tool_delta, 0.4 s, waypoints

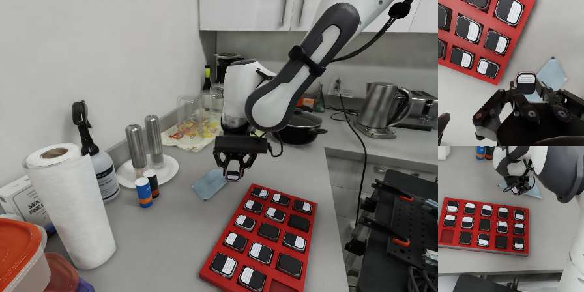R 51 404 556, -2 100 3, -100 -2 4, 41. Camera 483, 1 48 88, 100 -2 0

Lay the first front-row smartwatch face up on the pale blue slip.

R435532515502503531460
